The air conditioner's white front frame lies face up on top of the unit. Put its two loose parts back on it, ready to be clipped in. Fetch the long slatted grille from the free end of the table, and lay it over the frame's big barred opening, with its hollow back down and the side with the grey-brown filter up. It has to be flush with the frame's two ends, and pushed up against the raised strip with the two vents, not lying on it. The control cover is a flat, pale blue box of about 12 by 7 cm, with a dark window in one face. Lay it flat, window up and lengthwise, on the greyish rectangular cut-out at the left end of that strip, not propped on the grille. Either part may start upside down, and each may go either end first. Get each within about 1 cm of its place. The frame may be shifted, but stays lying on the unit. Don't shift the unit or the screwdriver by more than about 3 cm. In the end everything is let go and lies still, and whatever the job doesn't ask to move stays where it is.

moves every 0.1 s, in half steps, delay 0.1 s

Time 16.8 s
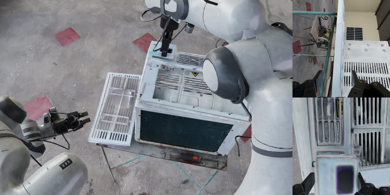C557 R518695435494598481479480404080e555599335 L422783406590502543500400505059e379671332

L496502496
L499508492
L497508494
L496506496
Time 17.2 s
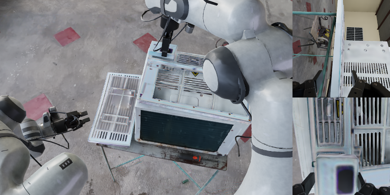C557 R518695436494598481479480404080e555599335 L422783406590503543500400505059e379670333

hold
hold
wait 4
R502518502
R504534504500498502490
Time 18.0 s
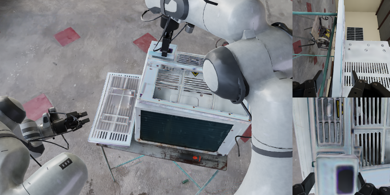C557 R518695435494598481479480404080e555599335 L422783406590503543501400505059e378671332

R503540506
R500530504
R500514502
R500510500
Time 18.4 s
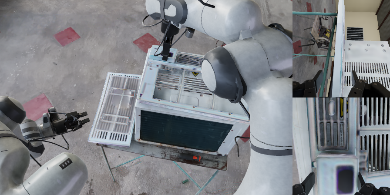C557 R519701436494598481480480404080e555600337 L422783406590503543501400505059e378671332

R498506502
R498504502
hold
hold
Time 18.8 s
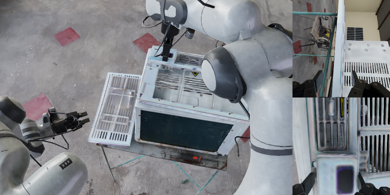C557 R520702436494598481480480404080e555600337 L422783406590503543501400505059e378671332

hold
hold
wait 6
R498500498498500500514
R500500498498500500508
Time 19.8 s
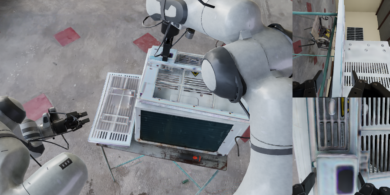C557 R519702436493598481480480404080e555601337 L422783406590503543501400505059e378671332

R500500500500500500508
hold
hold
R502496498
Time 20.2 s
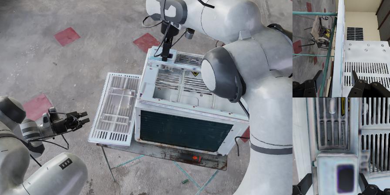C557 R519703436493598481480480404088e555601337 L422783406590503543501400505059e378671332

R502476502
R504456504
R510418505
R519394506498500500500
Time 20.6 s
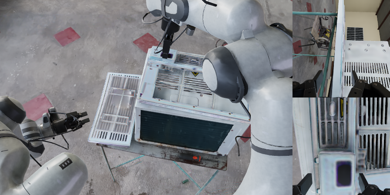C557 R520696437493598481481480404088e556599336 L422783406590503543501400505059e378671332

R534376501
R546374494496500500500
R561380485496500500500
R567384480496500500500
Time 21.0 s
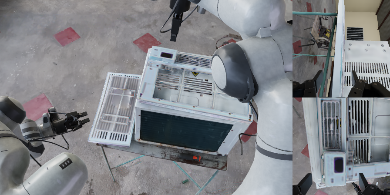C557 R527671436493598480480479404088e560595333 L422783406590503543501400505059e378671332

R576392475496498500500
R580398469496498500500
R578412469496500500500
R574422470496500500500
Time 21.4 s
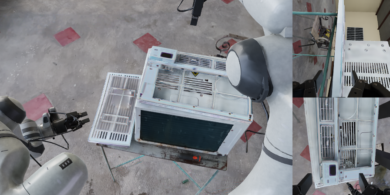C557 R543649431492597477481476405088e565590329 L422783406590503543501400505059e378671332

R560440477
R550452480
R525476490
R508494497
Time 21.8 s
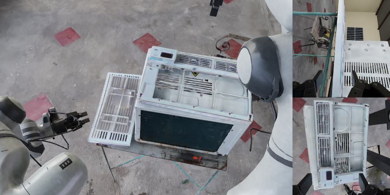C557 R555637426492597476481475405088e569588326 L422783406590503543501400505059e378671332

R496506502
R498504502
hold
hold
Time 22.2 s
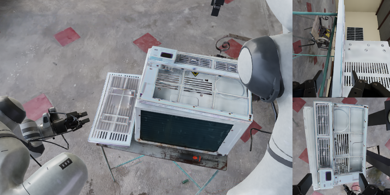C557 R555637425492597475481474405088e570587326 L422783406590503543501400505059e378671332

hold
hold
L521500510
L542500518
L558502525
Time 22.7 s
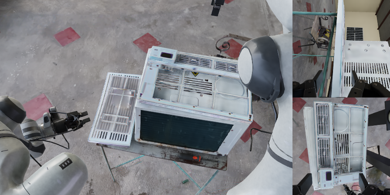C557 R555637426492597476481475405088e570587326 L424783407590503543500400505059e379671333

L554502525
L542500520502500500500
L536500517
L527502512
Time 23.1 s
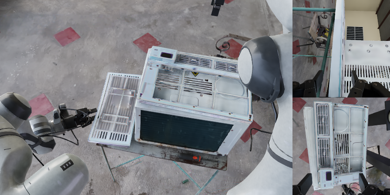C557 R555637426492597476481475405088e570587326 L434783412591502542500400505059e382671336

L521502510e519500516
L515500507e517498517
L512500505
L504498502500500500460
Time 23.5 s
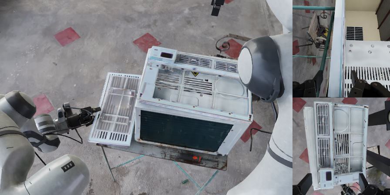C557 R555637426492597476481475405088e570587326 L439784414591502542500400505059e385671338

L496500500500500500460
L496500498500500500460
L500498498500500500460
L502498498500500500463
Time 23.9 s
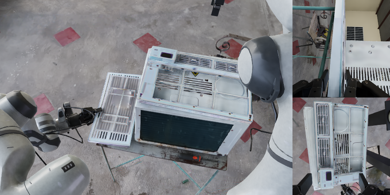C557 R555637426492597476481475405088e570587326 L439784414591503542501400505033e385671339

L502498498500500500472
L500498500500500500477
L500498500500500500477
L500500500500500500477
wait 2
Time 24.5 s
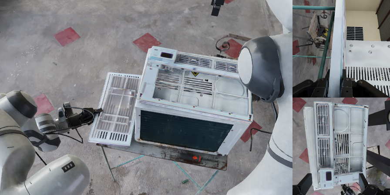C557 R555637426492597476481475405088e570587326 L439784414591503542501400505023e386671339

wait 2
L500490500
L500482500
L500460500
L498442500
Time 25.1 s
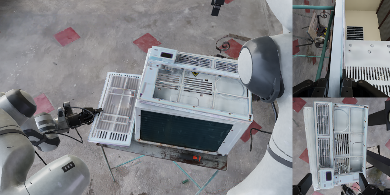C557 R555637426492597476481475405088e570587326 L439781414591503542501400505023e385668339

L494424501
L492414499
L492416499
L492424499
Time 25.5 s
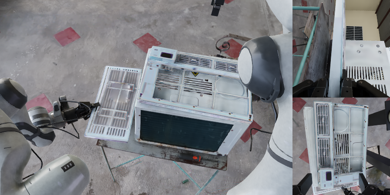C557 R555637426492597476481475405088e570587326 L437767414591503542501400505023e383654339

L492444501
L494458501
L498480500
L500492502
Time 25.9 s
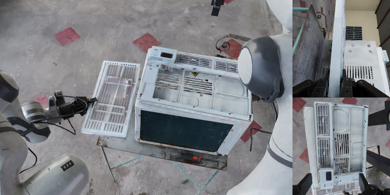C557 R555637426492597476481475405088e570587326 L436757413591503542501400505023e382644338

L500498502
L500496504
L498496504
L498496504
hold
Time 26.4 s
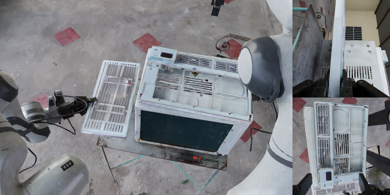C557 R555637426492597476481475405088e570587326 L436756414591503542501400505023e382644338

hold
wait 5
R498506496493510507500 L496466498
R495512494487520515500 L492432497
R497516492480530526500 L489386491
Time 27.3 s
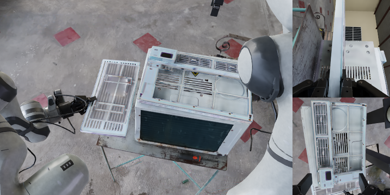C557 R555637425488596473477471407088e570588327 L435753414591502542500400505023e382640336

R497516490478536528500 L489368487500498500490
R493514487478538530500 L492360483500496498490
R491516489480538530500 L494360480500496496490
R491518487478538530500 L502360478502494496490
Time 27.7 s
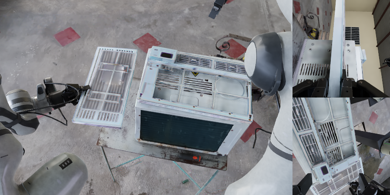C557 R554641423462586466462452421088e575590330 L433726412590501543499400505023e384618329

R493518489478538530500 L506362477502492496490
R491518489480538530500 L524366478499488494490
R489516489480538530500 L538366479501486490490
R491516485480538530500 L575390487501480488490
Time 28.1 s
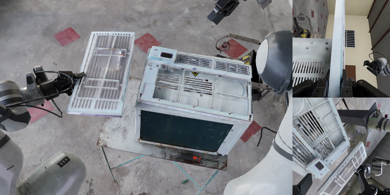C557 R553645422439572467455435439088e580588327 L434701408588498547496400504023e392598318

R491520489478538530500 L602412495501478486490
R491524487478538530500 L626442499501478486490
R489522487480538528500 L632456497503480488490
R489524485480538528500 L630466493503480490490
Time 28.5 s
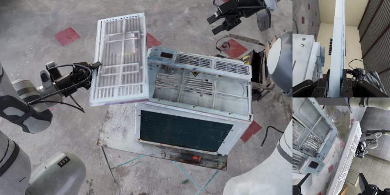C557 R552650419416550479458416466088e583584322 L457681406580488559484401502023e410583309

R488524483480538528500 L628468489501482492490
R493526485484532525500 L621470488501484492490
R493524487486528521500 L615472486501486494490
R491516489489520515500 L597476488501488494490
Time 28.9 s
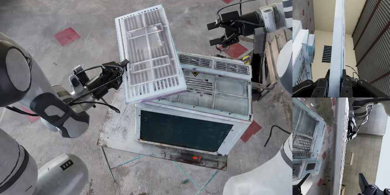C557 R551655417406533494468406486088e584581316 L481675404574483566478402499023e424578307

R493514491491516511500 L581480489502490496490
R495504494497508506500 L558484493502492496490
L544488494502492498490
L518492498
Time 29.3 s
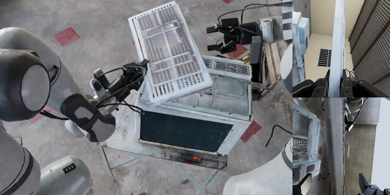C557 R550658415403525503475403495088e584580314 L500671401568480570474403497023e434576304

L504496500
L494500501
L496500500
hold
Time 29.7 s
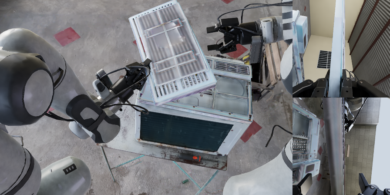C557 R549657415403525503475403495088e584580314 L501671401567480571474403497023e436576303

hold
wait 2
R476506500500500500482
R452514500500502500482
R438520503502502500485
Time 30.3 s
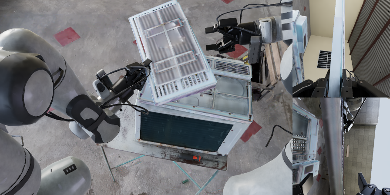C557 R547658415403525503475403495080e584580313 L501671400567479571474403496023e436576303

R446518503
R466512503
R474510502
R480506502
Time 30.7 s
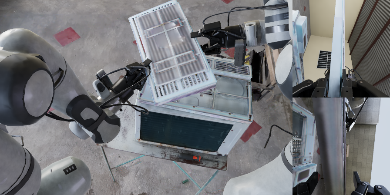C557 R537661415403524504475403495070e581579313 L501671400567479571474403496023e436576303

R484506501
R494502501500502500460
R498502500500502500460
R500500500500500500460
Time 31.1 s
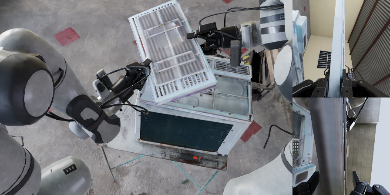C557 R534662415403524504476403495062e580579313 L501671400567479571474403496023e436576303

R500502502502500500460
R500502502502500500460
R500502502500500500464
R500500502500500500464
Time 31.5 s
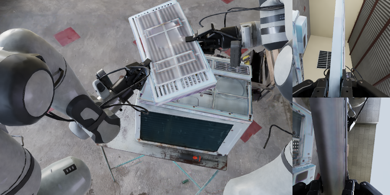C557 R534662415403524505476403495037e580579313 L501670400567479571474403496023e436576303

R500500502500500500464
hold
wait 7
L500500500500500500540
L500500500500500500540
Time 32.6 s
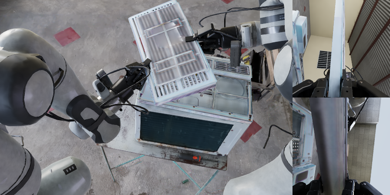C557 R534662415403524504476403495037e580579313 L501671400567479571474403496024e436576303

L498500502500504500540
R498496496 L497502506500506500540
R500496496 L493504515502512500533
L494506521504518502524
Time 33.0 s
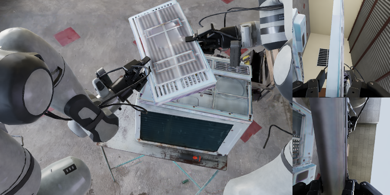C557 R534662416403524505475403495036e580579313 L502670401570479568474403496054e434576305

L490506527508526501516
L489504531508532501507
L489506535508538503500
L489504539510542505500
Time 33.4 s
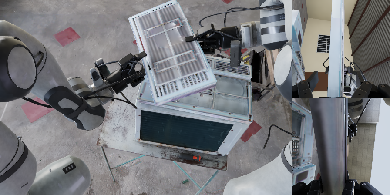C557 R534662415403524505476403495036e580579313 L501670405582476552474404496075e423582315

L489504541512546503500
L490508543512548503500
L488508545512550503500
L488504545514550503500
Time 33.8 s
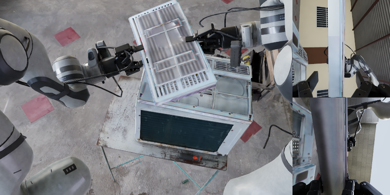C557 R534662415403524505476403495036e580579313 L499670413595475520475403496075e413594327

L488504545514550503500
L488508545512550503500
L486506545510546503500
L486504543510544503500
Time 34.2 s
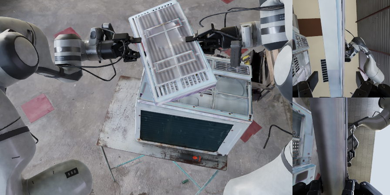C557 R534662415403524505476403495036e580579313 L497670421596477483476403495075e410611342

L487506537510538501500
L487506535510536501500
L490506529508528501500
L490504525506524501500
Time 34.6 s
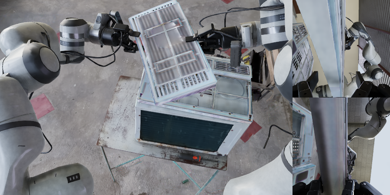C557 R534662415403524505476403495036e580579313 L495670426589479459475403495075e414630352

L491502517504514502500
L491504513504510500500
L495502506502504500460
L496502504500502500460
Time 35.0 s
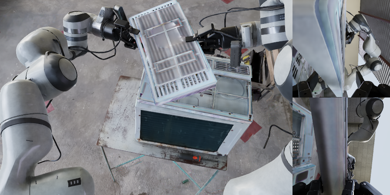C557 R534662415403524505476403495036e580579313 L494671430583482447476403494073e421647357

L498502502500498500460
L496502502500498500460
L496502502500498500460
L498504502500498500460
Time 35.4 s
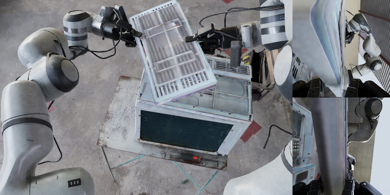C557 R534662415403524505476403495036e580579313 L494671430583483447476403494039e422648357

L498504502500500498466
L498502500500500500475
L498500500500500500477e502500500
L500498500500500500477
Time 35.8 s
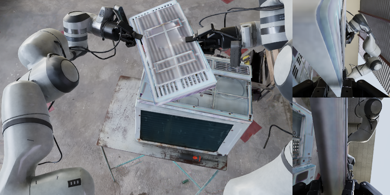C557 R534662415403524504476403495036e580579313 L494671430583482447476403494023e422649357

L500500500500500500477
hold
hold
hold
hold
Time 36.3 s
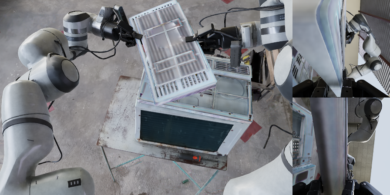C557 R534662415403524504476403495036e580579313 L494671430583482447476403494023e422648357

hold
hold
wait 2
R500500502500500500540
R500500502500500500540
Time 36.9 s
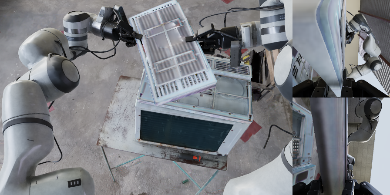C557 R534662415403524505476403495036e580579313 L494671430583482447476403494023e422649358

R500500502500500500540
R498504498500500500540 L502496500
R506504497500500498533 L502494500
R514500499500500498523 L502496500
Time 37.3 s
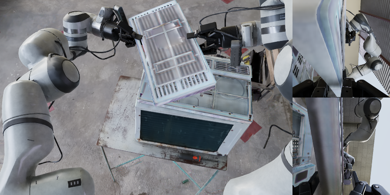C557 R534661415403524505476403495070e581579313 L494672430583483447476403494023e422649358

R534492499500500500514
R548486496
R558486495
R558488495
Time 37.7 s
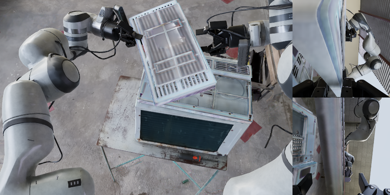C557 R542659415403524505476403495088e582579312 L494671430583482447476403494023e422649358

R532486501505488492500
R513484507511478483500
R497478514516468475500 L504498496500496502490
R501476514518464472500 L505498490498494502490
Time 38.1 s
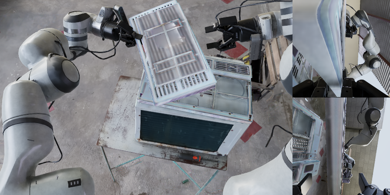C557 R548656415405531497469406486088e583580314 L494671430583482447476403495023e421647357

R509476513520464472500 L510498477498492504490
R509478515520464470500 L512500471498490504490
R507480513520462470500 L519502464499484506490
R507478513520462470500 L522498458499482506490
